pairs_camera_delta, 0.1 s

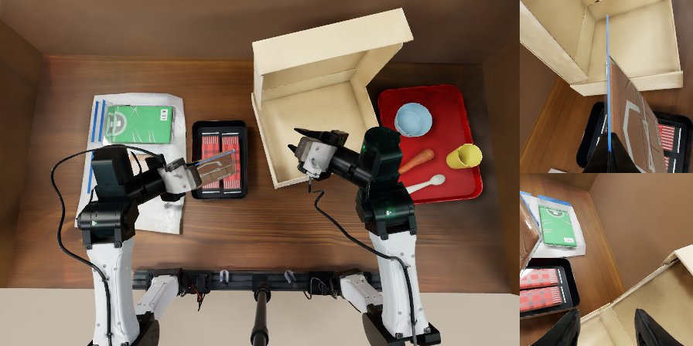R 79 -71 664, -76 -45 47, 32 -88 -34, 36. L -151 -18 716, 67 -38 63, 31 92 23, 1. Camera 1056, 0 -18 -98

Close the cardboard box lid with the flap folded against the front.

R: position x=+25 y=-31 z=+5 rotation rx=-4.3 ry=-7.5 rz=+12.1 grip=-1 | L: position x=-30 y=-1 z=-2 rotation rx=-2.7 ry=+3.3 rz=-11.8 grip=-1
